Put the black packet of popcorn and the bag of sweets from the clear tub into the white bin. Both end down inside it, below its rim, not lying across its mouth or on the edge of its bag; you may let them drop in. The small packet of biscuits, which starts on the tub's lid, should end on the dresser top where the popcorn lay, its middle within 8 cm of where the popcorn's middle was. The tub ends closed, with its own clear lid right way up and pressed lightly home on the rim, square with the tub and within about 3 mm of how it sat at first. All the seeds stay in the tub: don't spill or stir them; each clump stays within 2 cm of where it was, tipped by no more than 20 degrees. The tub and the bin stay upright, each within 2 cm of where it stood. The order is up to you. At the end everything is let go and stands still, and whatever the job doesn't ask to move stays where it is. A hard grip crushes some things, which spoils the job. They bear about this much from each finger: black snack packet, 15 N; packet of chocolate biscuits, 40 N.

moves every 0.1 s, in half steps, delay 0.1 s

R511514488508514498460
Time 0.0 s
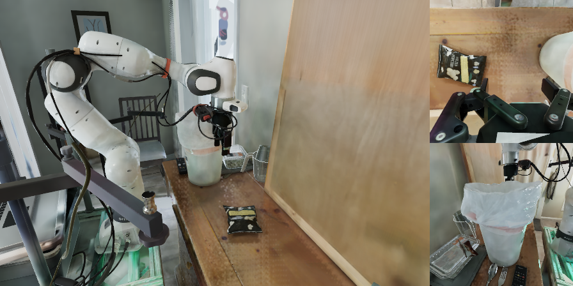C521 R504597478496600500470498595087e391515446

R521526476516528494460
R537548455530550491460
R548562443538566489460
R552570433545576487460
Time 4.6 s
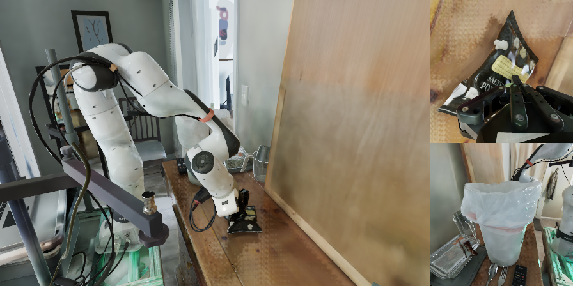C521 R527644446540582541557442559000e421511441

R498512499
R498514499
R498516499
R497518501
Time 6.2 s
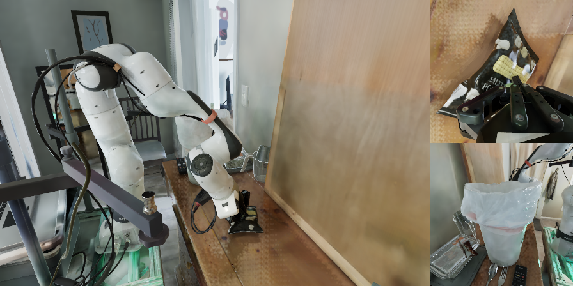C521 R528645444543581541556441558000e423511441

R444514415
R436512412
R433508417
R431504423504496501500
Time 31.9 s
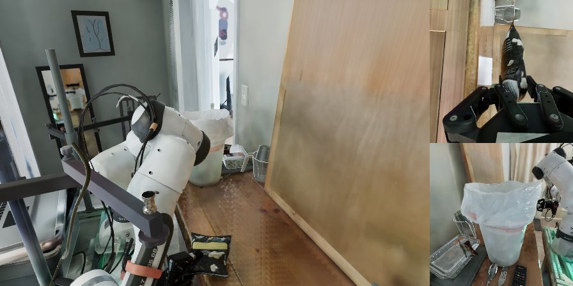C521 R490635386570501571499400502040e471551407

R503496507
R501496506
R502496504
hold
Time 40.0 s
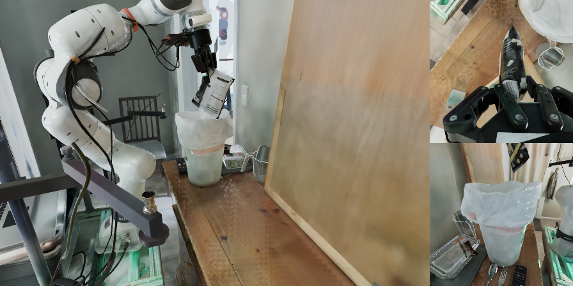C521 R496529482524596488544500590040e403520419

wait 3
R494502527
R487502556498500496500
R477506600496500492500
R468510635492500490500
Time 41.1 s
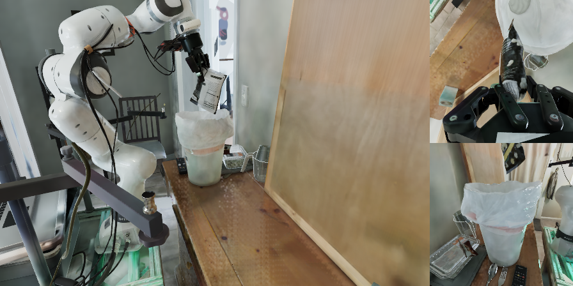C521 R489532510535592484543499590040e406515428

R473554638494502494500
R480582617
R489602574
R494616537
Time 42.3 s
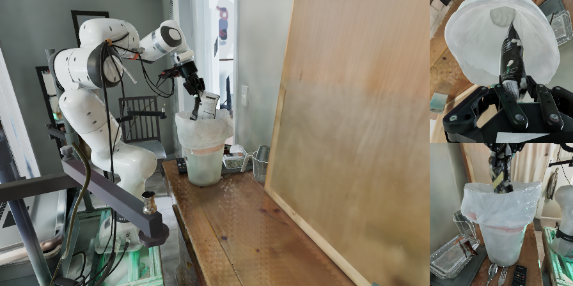C521 R485557531540590481543500590040e409513436

R495506497
R496506499
R497504501
hold
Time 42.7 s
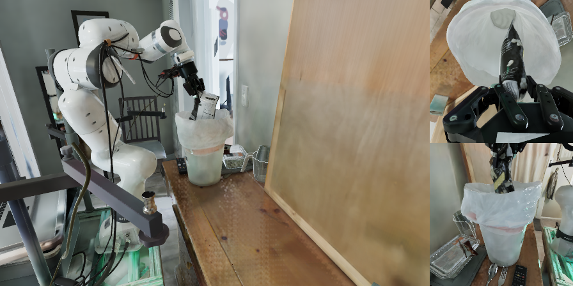C521 R485558531538591482544500590040e408513436

hold
hold
hold
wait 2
R500498500498500499534
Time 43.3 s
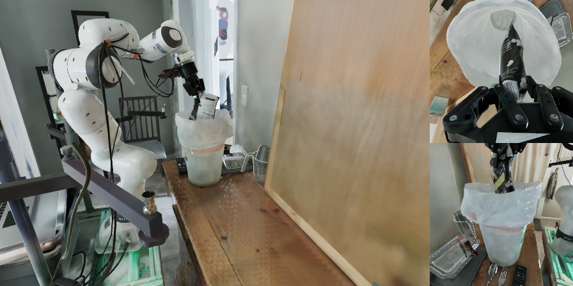C521 R485558531537591482544500590040e408513436

R500498500498500499534
R500498500498500499532
R500498500498500499523
R500498500498500499514
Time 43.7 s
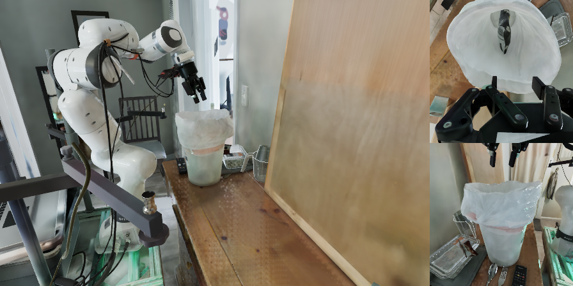C521 R485558531538591482544500590070e408513436

hold
hold
hold
hold
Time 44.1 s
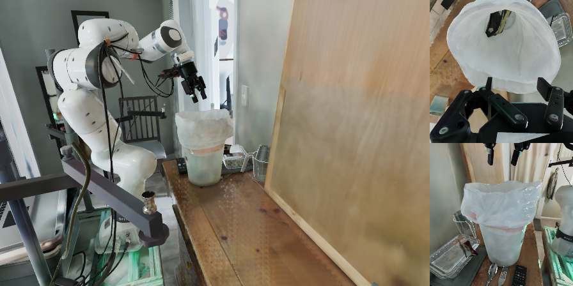C521 R484558531538591482544500590075e408513436

hold
hold
hold
hold
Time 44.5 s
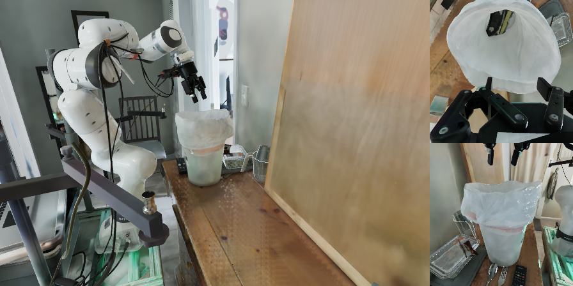C521 R484558531538591482544500590075e408513436

hold
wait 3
R514496526498500506480
R528492552499500512480
R528490555499502512483
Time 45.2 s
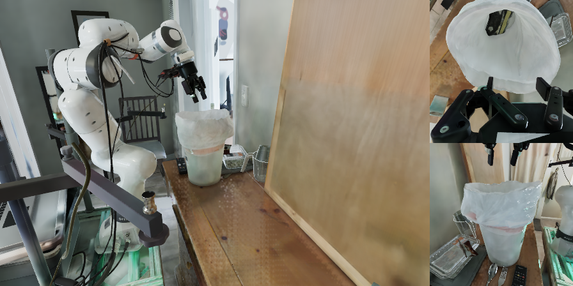C521 R485558532538591482544500590062e409512438

R533490570499502519493
R535490581499502523500
R537486592499502526500
R531488580502502523500
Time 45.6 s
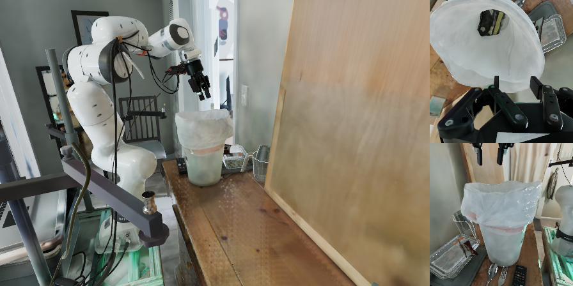C521 R491556541532593481544504590055e415511449

R531488583502502523500
R532486586502502523500
R533480594502502526500
R528482581503502521500
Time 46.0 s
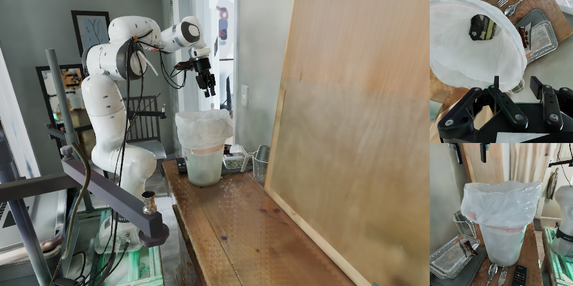C521 R496555552523595480544508589055e423511463

R533490584503502521500
R535496588502502523500
R538500598503502524500
R533500584501502520500
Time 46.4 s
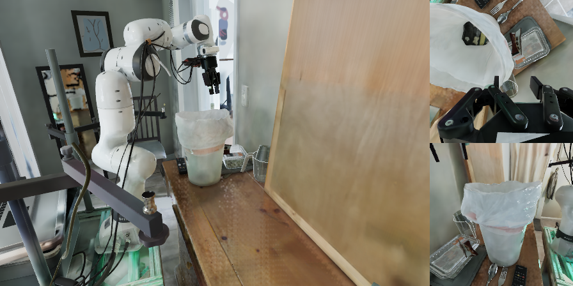C521 R501555562515597480544512589055e431514476

R533516580503502517500
R532532579503502517500
R532542582504502515500
R526534565504502512500
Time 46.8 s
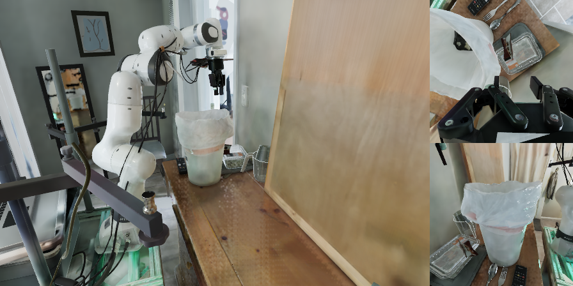C521 R506561572508598480545515588055e439520489

R523544556502500511500
R518554548502500511500
R517566547501500510500
R512552539503500507500
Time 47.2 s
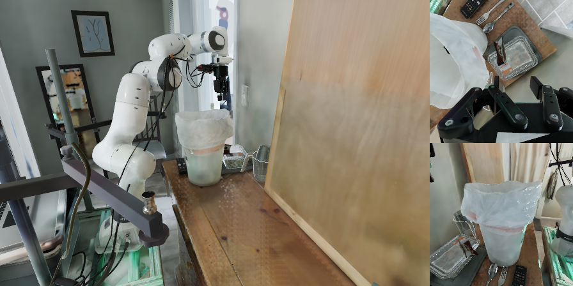C521 R509570578503597478544519588055e444526496

R512560532501500506500
R511566524498500506500
R509578518497502508500
R509566516
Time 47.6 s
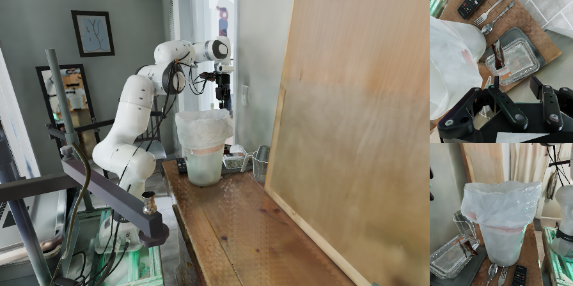C521 R511581580500596474544524587055e446530500

R506570506497502505500
R500574493492502504500
R496582485488500504500
R496566488491500503500
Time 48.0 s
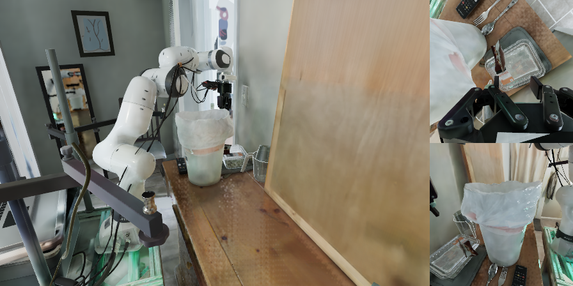C521 R512592579496595468543531585055e448533503

R498564484489500502500
R499556483490500501500
R501552481489500498500
R501546484491500496500
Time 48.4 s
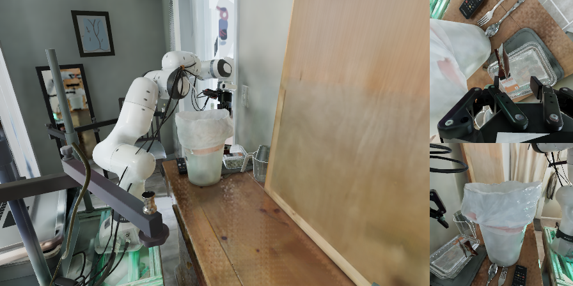C521 R511602576493592461542538582055e449535504

R503534488493500496500
R503528492496500495500
R504522493496500495500
R505520496497500493500
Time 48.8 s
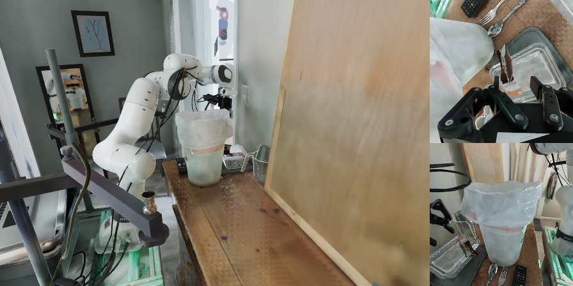C521 R510607574491590458541542581055e450536505

R505518496497500493500
R505518496497500493500
R505518496497500493500
R505518496497500493500
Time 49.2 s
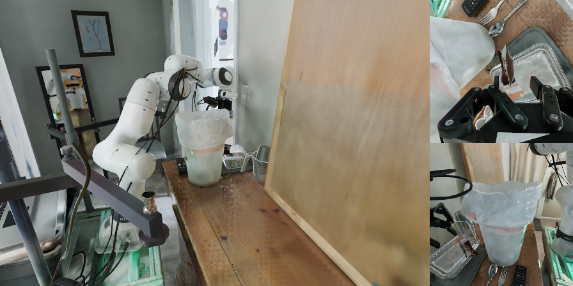C521 R510610573491589456541544580055e450537506

R506512499497500493500
R506506502498500492500
R505502503500500493500
R505500503501500491500
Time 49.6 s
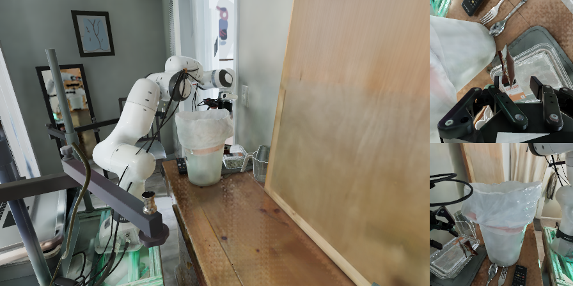C521 R510612572490589455541545579055e450537506

R505498503501500491500
R505498503501500491500
R502498504500500493500
hold
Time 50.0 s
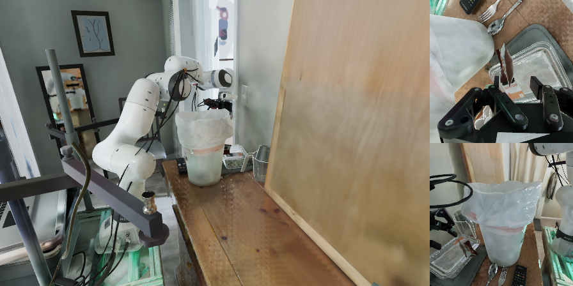C521 R511612573493589455541544580055e450537506

hold
R498496496
R499496494
R499496494
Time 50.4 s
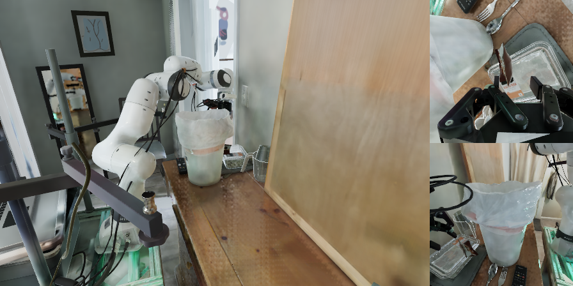C521 R511612573494589455543543579055e449537507

R499498497
hold
hold
hold
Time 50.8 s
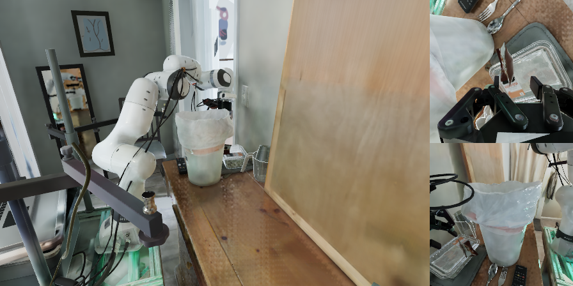C521 R511612572494589455543543579055e449536506

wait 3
R490516493496494507500
R481534485492490512500
R475550476491486513500
R476556472491486513500
R484544477493488510500
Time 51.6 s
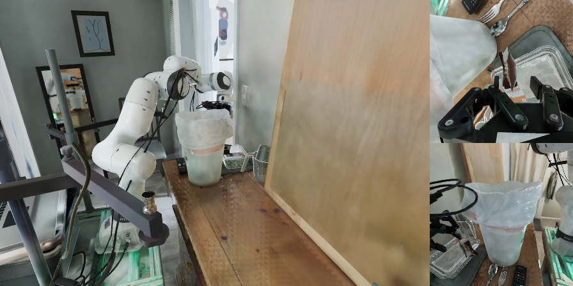C521 R508617570492587451538548579055e449536506

R488536478496490507500
R491530482498492506500
R491526482499492504500
R492520483501494503500
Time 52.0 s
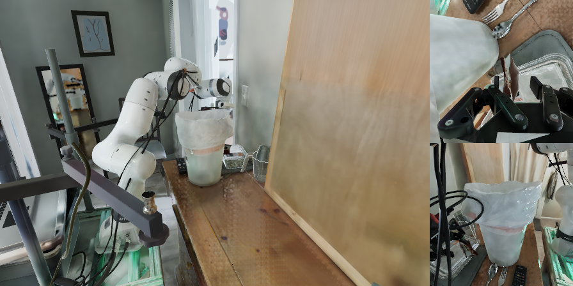C521 R507624567491586449536551578055e449536506

R493512486501494503500
R494508487501494503500
R493508488501494503500
R495510489
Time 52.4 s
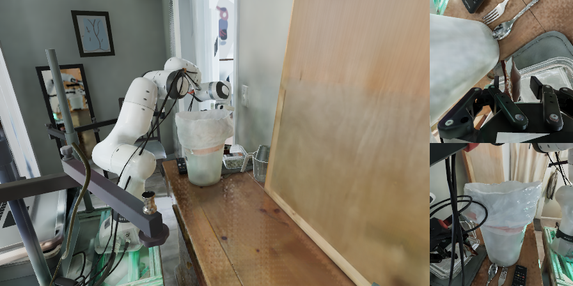C521 R506626565491585449536551578055e448535505

R495512489
R497510491
R497504493
R499500494
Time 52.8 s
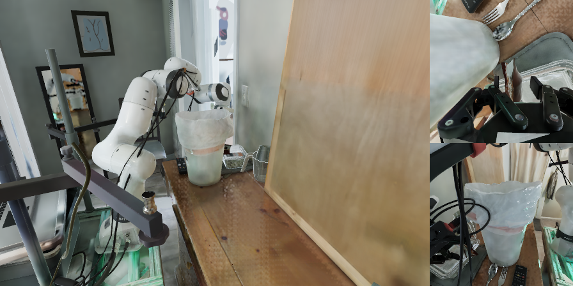C521 R505628564491585449535551579055e448534505

R499496497
R499496497
R501496498
R501496498
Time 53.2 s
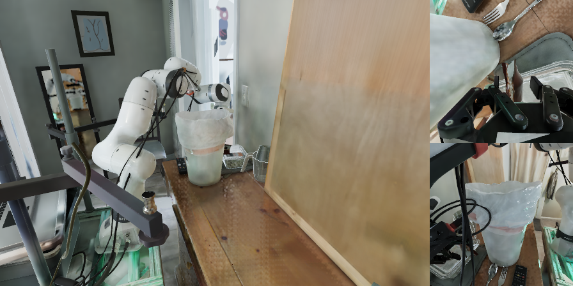C521 R505628564491585449535551579055e448534504

hold
hold
hold
hold
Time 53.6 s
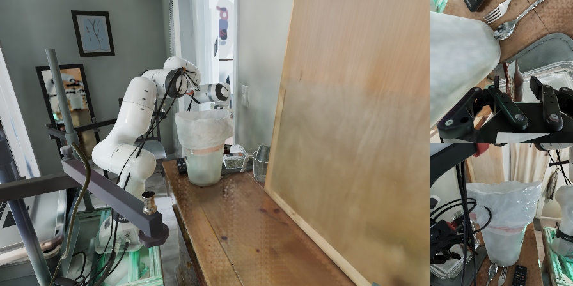C521 R505628564491585449533551579055e447534504

hold
hold
hold
hold
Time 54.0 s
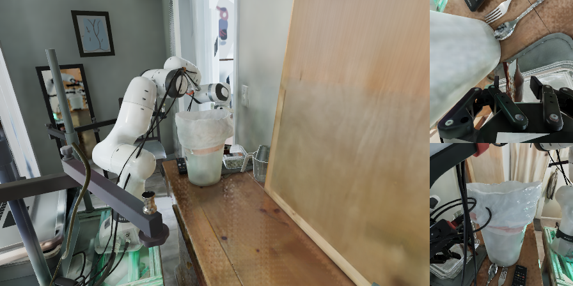C521 R505628564491586449533551579055e448533504

hold
R499500502500500500460
R499500502500500500460
R500500500500502500460
R500500500500502500460
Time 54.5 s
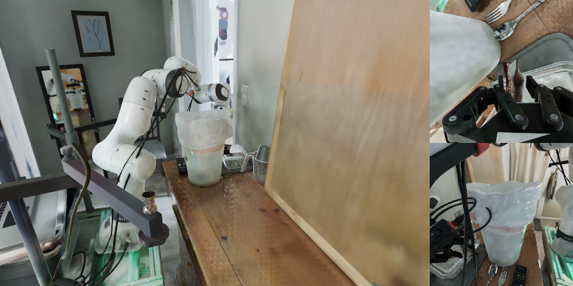C521 R505628564491586449533551580033e448533504

R500500500500502500467
R500500500500502500476
R499500502500500500484
R499502502500500500484
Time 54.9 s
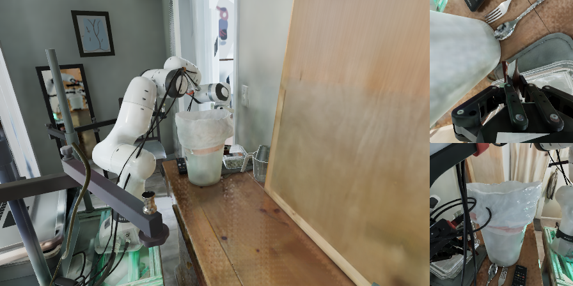C521 R505628564491586449533551580016e448533504

R499502502500500500484
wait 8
R504478512
R509454526
R515420539503500499490
R518392548506500499490
R519366558517500497490
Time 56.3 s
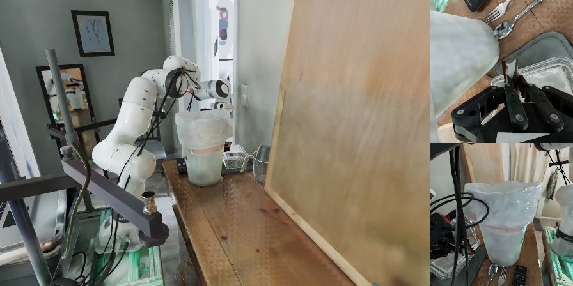C521 R507620567493587451534548581015e447533503

R518348563528500494490
R514334558535498494490
R509322552539498495490
R509316523540498498490
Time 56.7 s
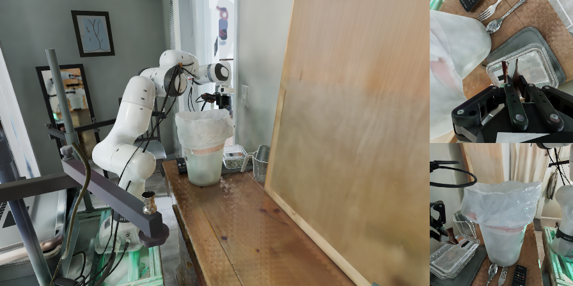C521 R511598577500594466536532588015e446530500

R510318499537496498490
R514328461531494501490
R515340433525492502490
R514358403518492505490
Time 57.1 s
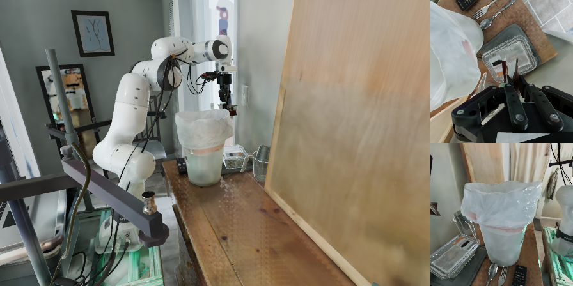C521 R514571575505598483535514593015e443523491

R514374382513492506490
R508406359509492508490
R504432342505492511490
R497466327502494511490
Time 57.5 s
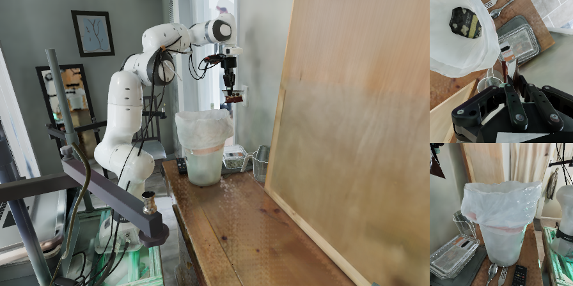C521 R520553557506599489532509594015e439517479

R493490320499494512490
R488506316499494512490
R488512316499494509490
R492514317498492506490
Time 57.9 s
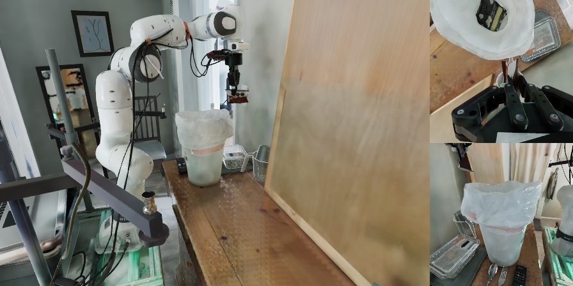C521 R521551530501599488531511594015e432512465

R496514318498492503490
R500522320499492502490
R501530321497492501490
R503552329494494501490
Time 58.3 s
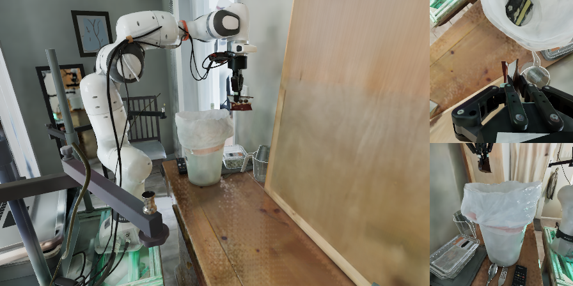C521 R522553503499599486529514595015e424510453

R500572337492494502490
R501598354489494502490
R499616367484494502490
R499632382482496502490
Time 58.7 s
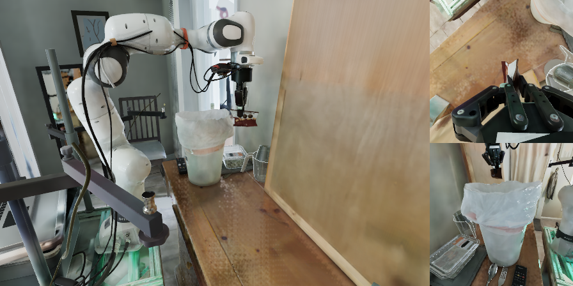C521 R524565480497598481528519594015e417511445

R499642393482496502490
R497646400482496502490
R499646401482496502490
R499644401482496502490
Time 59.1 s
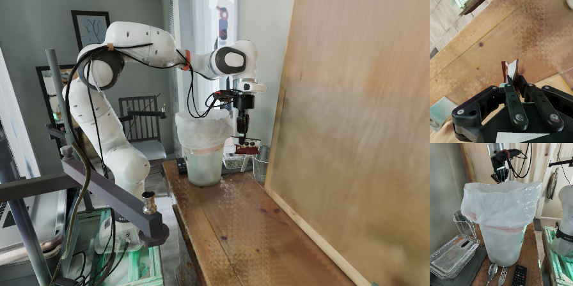C521 R524588464495595470527530591015e415511442

R500642402482498502490
R504642404482500502490
R507642406480502501490
R510640420483502501490
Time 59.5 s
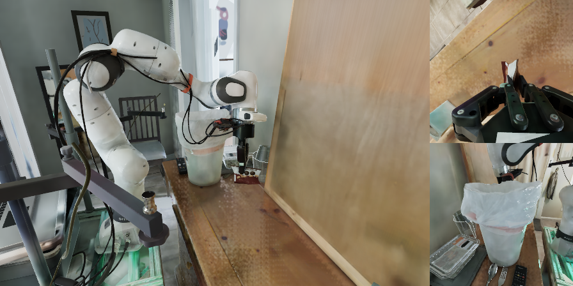C521 R523610450494592462525538589015e418511442

R510636435484502499490
R509626453488504499490
R511618466490504501490
R513604477491504499490
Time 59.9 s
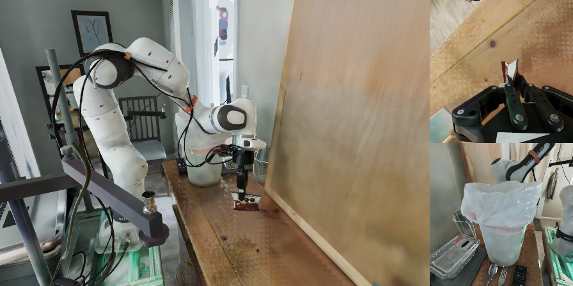C521 R523631443494590458524542587015e425511447

R514596483492504497490
R514576486494504498490
R513562487494504498490
R514536486494504498490
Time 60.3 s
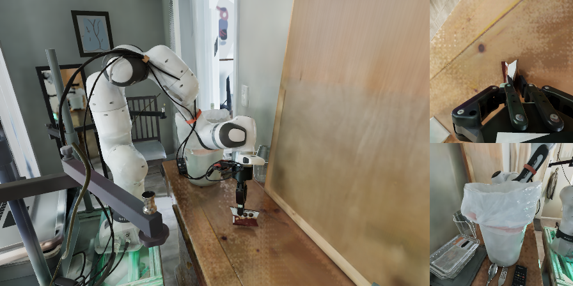C521 R523644443493590457524544587015e433511452

R514516486
R513502484
R512502486
R512502486
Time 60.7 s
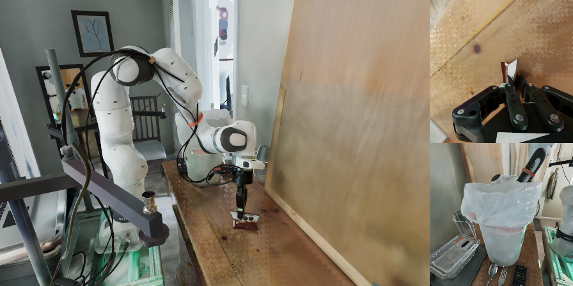C521 R523646443493590456524544586014e436512454

R512502486
R512502486
R511502488
R508502491
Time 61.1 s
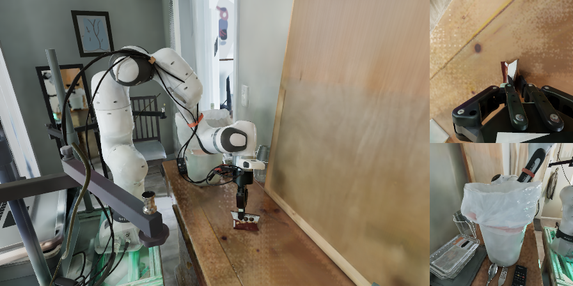C521 R524646442493589455526545586014e436512454

R505502496
R504502498
hold
hold
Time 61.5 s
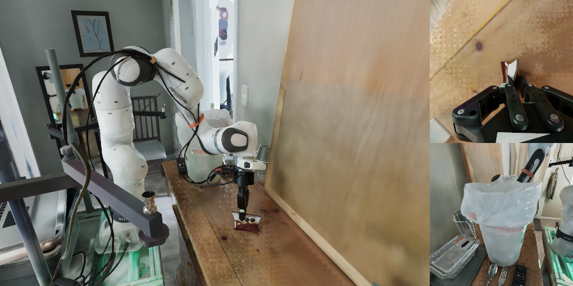C521 R525646441493589455526545585014e437512455

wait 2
R500502500500498500540
R500502500500498500540
R499502502502500501540
R499500502502500501536
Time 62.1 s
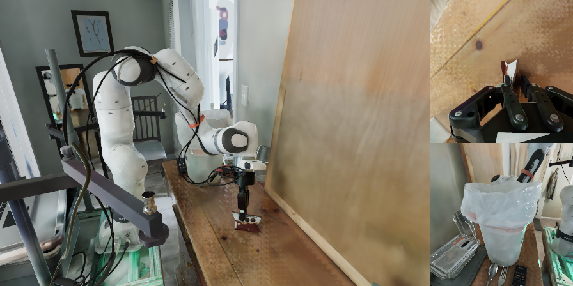C521 R525647441493589454526546585032e437512455

R499496504503500499527
R499492504503500499518
R499492504503500499509
R498492503
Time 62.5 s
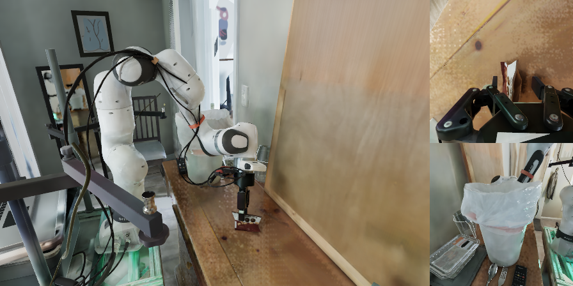C521 R525647441493589454526546585060e438512455

R498492503
R498494503
R496496502
R494498501
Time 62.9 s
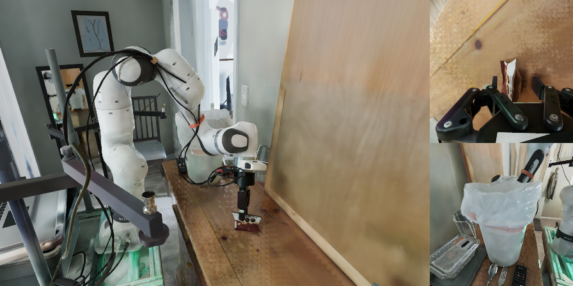C521 R525646441494589455526545585060e437512455

R494500501
R493502500
R493502500
R493502500
R493502500
R494500501
